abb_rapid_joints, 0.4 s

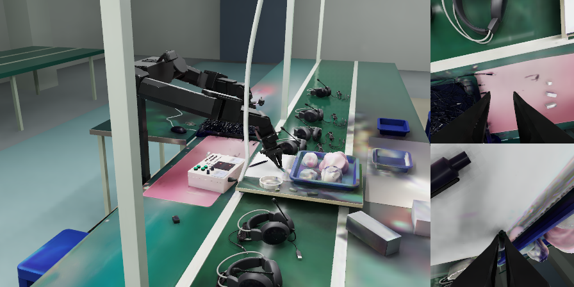R joints -79 0 105 -41 -14 51 29, 625 -23 85, 46 -8 -89, 76 56 34, 10. L joints 30 -65 -39 114 66 28 -78, 380 354 158, 26 -5 -96, -17 -99 0, 40. Camera 954 -1725 812, -33 88 -34, 94 35 0
T_ROB_R: MoveAbsJ [-78.8,-0.2,105.0,-41.4,-13.6,51.3,29.4], vmax, fine, tool0;
T_ROB_R: g_MoveTo 9.9;
T_ROB_L: MoveAbsJ [30.0,-64.8,-39.1,114.0,66.0,27.8,-78.0], vmax, fine, tool0;
T_ROB_L: g_MoveTo 39.7;

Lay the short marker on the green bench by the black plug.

T_ROB_R: MoveAbsJ [-80.1,1.2,103.9,-43.9,-14.3,51.2,30.5], vmax, fine, tool0;
T_ROB_R: g_MoveTo 4.2;
T_ROB_L: g_MoveTo 39.5;
